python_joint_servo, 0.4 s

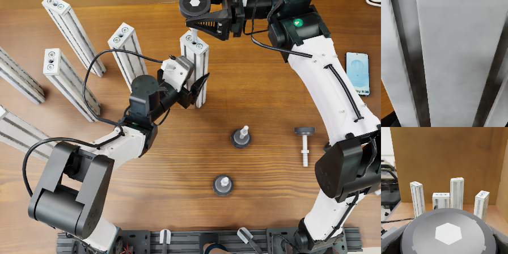R joints 15 112 105 3 -79 -1, 418 32 417, -7 100 0, 100 7 -2, 57. L joints -21 100 42 46 22 4, 421 20 179, 71 -67 -19, -68 -73 1, 61. Camera 28 32 911, 31 1 -95, -2 -100 -2
right.servo_j([0.260, 1.947, 1.840, 0.058, -1.375, -0.020])
right.gripper.move(0.057)
left.servo_j([-0.363, 1.751, 0.730, 0.804, 0.383, 0.073])
left.gripper.move(0.061)

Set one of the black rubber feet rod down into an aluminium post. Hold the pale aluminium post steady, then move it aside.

right.servo_j([0.257, 1.940, 1.768, 0.115, -1.376, -0.026])
right.gripper.move(0.044)
left.gripper.move(0.044)
